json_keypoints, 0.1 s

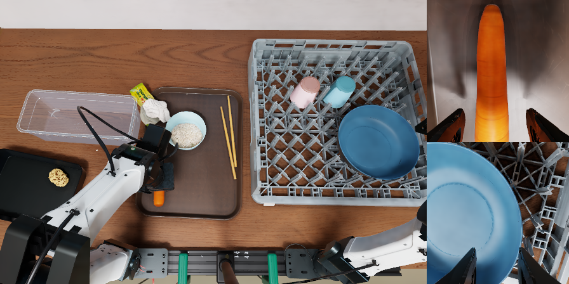R 304 -462 209, 26 18 -95, 20 -97 -13, 30. L 210 184 32, 3 -1 -100, 7 -100 1, 47. Camera 63 34 792, 33 0 -94, 0 -100 0
{"right": {"points": [273.2, -483.0, 323.1, 299.5, -437.8, 212.3, 309.4, -486.1, 206.1]}, "left": {"points": [205.7, 185.4, 152.4, 211.9, 150.7, 33.0, 207.5, 217.1, 32.0]}}

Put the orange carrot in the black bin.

{"right": {"points": [283.8, -401.7, 339.7, 306.0, -359.5, 226.8, 315.1, -408.4, 221.4]}, "left": {"points": [204.6, 188.2, 138.1, 206.4, 154.9, 18.2, 202.0, 220.9, 18.0]}}
